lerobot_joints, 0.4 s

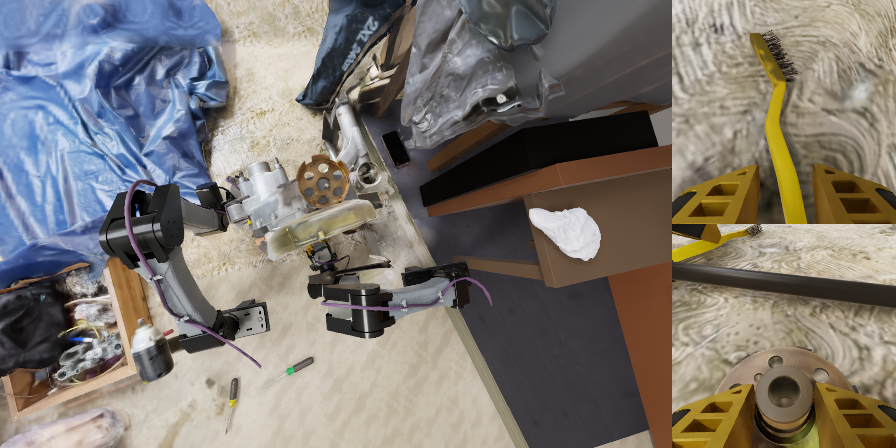R joints 84 161 54 57 58 44, 176 38 25, 88 26 -41, 29 -96 0, 30. L joints 2 149 54 36 34 22, 397 228 20, 45 -55 -70, -57 -79 25, 27. Camera 174 33 849, 8 -10 -99, -18 -98 9
{"right_j1.pos": 84.2, "right_j2.pos": 160.5, "right_j3.pos": 54.3, "right_j4.pos": 57.3, "right_j5.pos": 57.6, "right_j6.pos": 43.8, "right_grip.pos": 33, "left_j1.pos": 1.5, "left_j2.pos": 148.6, "left_j3.pos": 54.0, "left_j4.pos": 36.3, "left_j5.pos": 34.2, "left_j6.pos": 21.6, "left_grip.pos": 29}

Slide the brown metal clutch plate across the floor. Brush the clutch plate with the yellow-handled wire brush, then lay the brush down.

{"right_j1.pos": 84.2, "right_j2.pos": 160.5, "right_j3.pos": 54.3, "right_j4.pos": 57.3, "right_j5.pos": 57.6, "right_j6.pos": 43.8, "right_grip.pos": 0, "left_j1.pos": 1.6, "left_j2.pos": 149.5, "left_j3.pos": 54.1, "left_j4.pos": 37.4, "left_j5.pos": 34.5, "left_j6.pos": 21.9, "left_grip.pos": 0}
